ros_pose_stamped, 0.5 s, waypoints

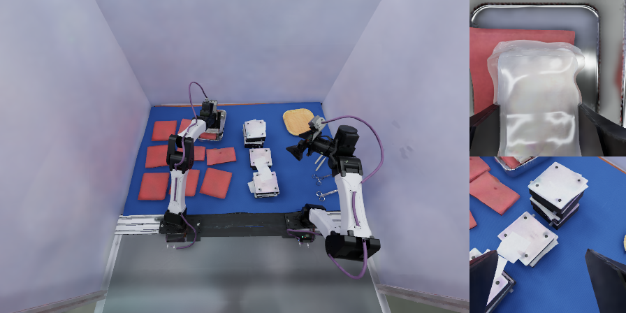R 279 -224 296, 68 67 -30, 70 -72 -1, 86. L 586 161 40, 69 -11 -72, -15 -99 0, 66. Camera -140 45 955, 47 -1 -88, -4 -100 0
right_pose: {position: {x: 0.2786, y: -0.2240, z: 0.2957}, orientation: {x: -0.749, y: -0.303, z: -0.545, w: 0.225}}
right_gripper: {position: 0.0864}
left_pose: {position: {x: 0.5856, y: 0.1606, z: 0.0395}, orientation: {x: 0.924, y: -0.072, z: 0.375, w: 0.028}}
left_gripper: {position: 0.0660}

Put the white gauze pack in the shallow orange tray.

right_pose: {position: {x: 0.2788, y: -0.2230, z: 0.2952}, orientation: {x: -0.754, y: -0.292, z: -0.537, w: 0.239}}
left_pose: {position: {x: 0.5806, y: 0.1549, z: 0.1255}, orientation: {x: 0.885, y: -0.136, z: 0.437, w: 0.086}}
left_gripper: {position: 0.0403}
